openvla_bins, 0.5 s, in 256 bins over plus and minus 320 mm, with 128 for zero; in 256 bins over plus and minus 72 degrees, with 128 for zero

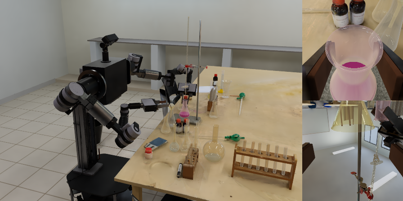R 102 22 1969, 98 -7 20, -21 -34 92, 71. L 252 13 2075, -20 81 -54, -97 -9 23, 34. Camera 874, 0 -94 -34

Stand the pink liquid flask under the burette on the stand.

128 128 128 128 128 128 245 128 133 130 128 128 128 80
